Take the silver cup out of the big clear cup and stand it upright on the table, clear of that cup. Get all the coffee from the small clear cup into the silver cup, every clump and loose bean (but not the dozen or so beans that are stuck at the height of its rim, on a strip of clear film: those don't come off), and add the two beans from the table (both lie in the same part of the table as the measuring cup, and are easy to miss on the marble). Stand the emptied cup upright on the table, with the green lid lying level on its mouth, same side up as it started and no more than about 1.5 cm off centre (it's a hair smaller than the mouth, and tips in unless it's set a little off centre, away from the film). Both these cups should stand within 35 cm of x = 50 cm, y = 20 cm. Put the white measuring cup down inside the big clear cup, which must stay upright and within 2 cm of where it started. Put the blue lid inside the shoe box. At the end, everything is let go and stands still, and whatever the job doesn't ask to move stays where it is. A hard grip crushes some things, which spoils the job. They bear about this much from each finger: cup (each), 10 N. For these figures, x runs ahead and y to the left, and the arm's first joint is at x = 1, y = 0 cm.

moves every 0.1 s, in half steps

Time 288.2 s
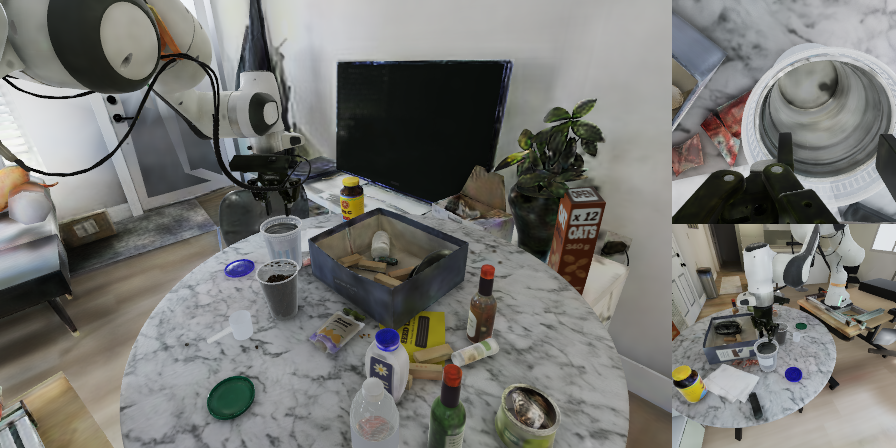C527 R456605464500600500403500524050e429495355

R498566510500514500500
R498554510500512500500
R501542509500508500500
R501534509500508500500
R501532507501508498500
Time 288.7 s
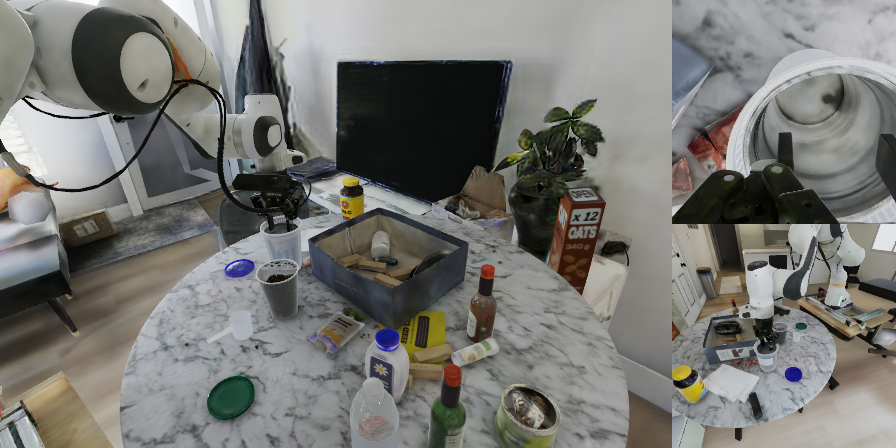C527 R456615465500600500404500526050e429501358

R501530507501508498500
R500524504501506498500
R500520504500506500500
R500518504500506500500
R502514505500506500500
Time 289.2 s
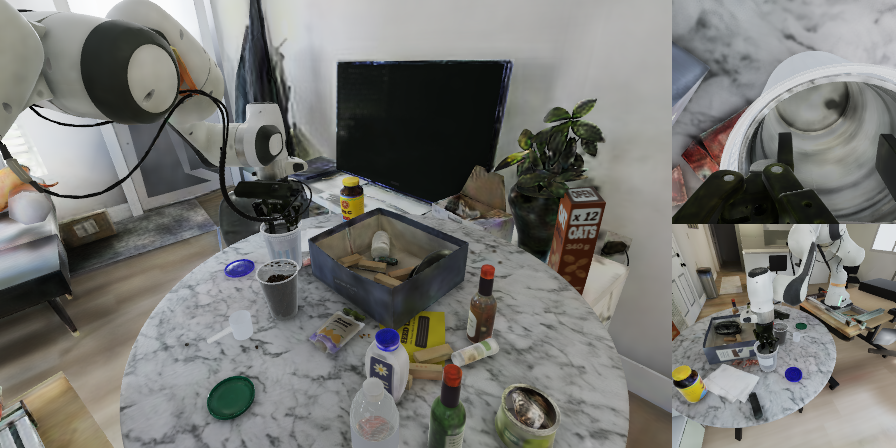C527 R456620465500600500404500526050e430503359

R502514505501506498500
R500512504501506498500
R501512503501506498500
R501508503500506500500
R501504503500506500500
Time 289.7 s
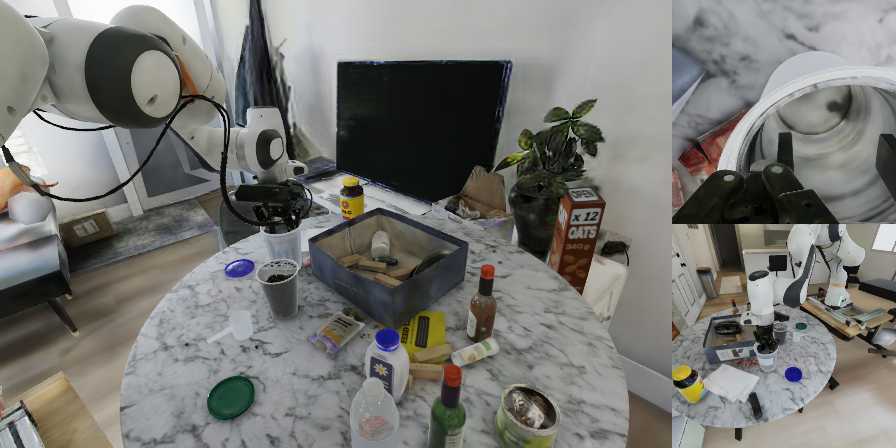C527 R456622465500600500404500526050e430505360

R501502503500506500500
R501500503500506500500
R499500502500506500500
R499500502500506500500
hold
R499504502
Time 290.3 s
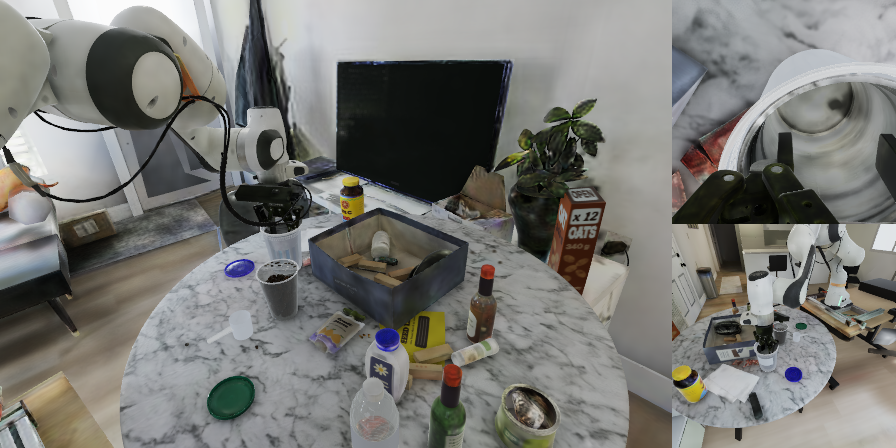C527 R456622466500600500404500529050e430505360

R500508500
R498508499
R498508499
R496508498
R496508498
R496508498
R496508498
R496508498
R496506498
R496506498
R496506498
R496506498
R498506499
R498506499
R497512497
R496516494
R495522491
R494526489
R493532486
R493532486
R493530486
R493530486500500500505
R493530486500500500505
